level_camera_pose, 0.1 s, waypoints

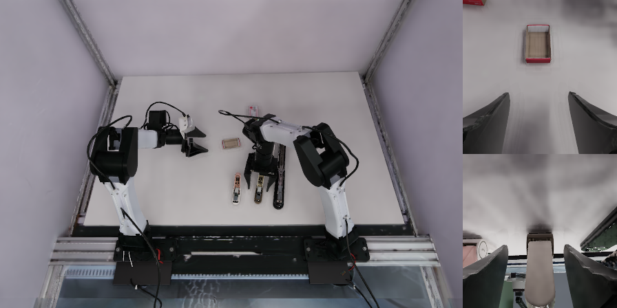R 69 931 389, -7 94 -33, 98 1 -18, 55. L -138 907 560, 95 26 15, 15 0 -99, 60. Camera 957, -3 87 49, 100 3 0
R517733347493594467598501482055 L465727390595526515515500401060

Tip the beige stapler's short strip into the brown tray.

R518734346493593464598500482055 L466727390596525515515501401059
